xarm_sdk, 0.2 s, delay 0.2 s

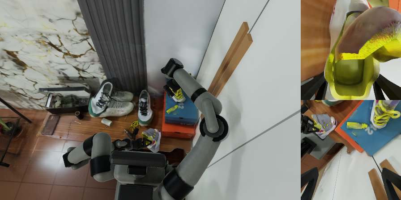R 407 -144 541, 4 -1 -100, 69 -73 3, 89. L 247 -13 77, 27 -82 -51, 2 -52 85, 61. Camera -117 -41 1346, 49 3 -87, 8 -100 1
right.set_servo_cartesian([407.5, -144.2, 541.3, 178.3, -1.3, 43.5])
right.set_gripper_position(842)
left.set_servo_cartesian([247.1, -12.8, 77.3, 120.7, -7.4, 13.9])
left.set_gripper_position(579)

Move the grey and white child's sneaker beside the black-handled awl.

left.set_servo_cartesian([248.9, -11.8, 76.2, 120.4, -8.3, 13.3])
left.set_gripper_position(195)
